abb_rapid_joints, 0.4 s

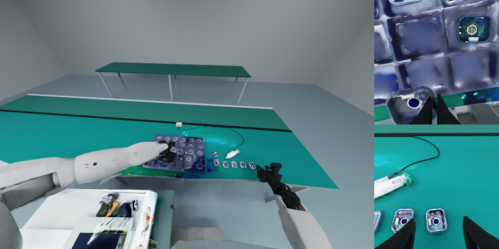R joints 30 -15 -17 114 -20 -22 3, 447 -426 109, 91 -10 -40, -11 -99 1, 50. L joints 63 54 -95 -106 124 39 -53, 503 177 90, 16 -7 -99, -27 -96 2, 5. Torso joints -239. Base. Camera 158 59 777, 72 0 -70, 0 -100 0
T_ROB_R: MoveAbsJ [30.3,-15.1,-17.0,114.5,-19.7,-21.7,2.5], vmax, fine, tool0;
T_ROB_R: g_MoveTo 50.1;
T_ROB_L: MoveAbsJ [63.2,54.0,-94.7,-106.3,124.0,39.1,-52.6], vmax, fine, tool0;
T_ROB_L: g_MoveTo 5.3;
Set_torso [-239.0];
Set_base [0.0,0.0,0.0];

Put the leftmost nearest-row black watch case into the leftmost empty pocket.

T_ROB_R: g_MoveTo 51.3;
T_ROB_L: MoveAbsJ [63.2,58.0,-94.4,-105.7,123.2,40.0,-49.8], vmax, fine, tool0;
T_ROB_L: g_MoveTo 0.0;
Set_base [0.0,0.0,0.1];
